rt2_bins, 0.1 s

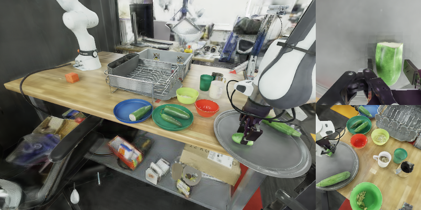R 391 38 28, 2 2 -100, -77 63 0, 51. Camera 174 518 436, 74 -39 -55, -46 -89 2

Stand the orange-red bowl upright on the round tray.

0 127 128 130 128 128 128 110
